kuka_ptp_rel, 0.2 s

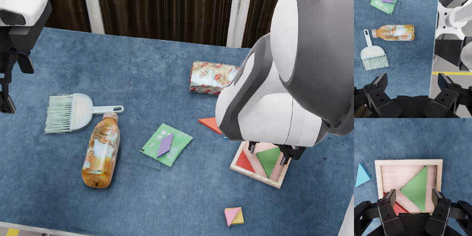R joints 16 15 -8 -149 7 163 -26, 435 -202 30, 1 0 -100, -30 -96 0, 61. L joints 1 -40 0 -154 -1 112 44, 321 254 296, -4 -2 -100, -100 -5 4, 85. Camera -90 -79 820, 60 10 -80, 16 -99 0

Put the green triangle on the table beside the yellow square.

R: PTP_REL {A1 -0.29, A2 1.80, A3 0.47, A4 1.03, A5 0.93, A6 0.56, A7 0.91}
R: GRIP(61.4)
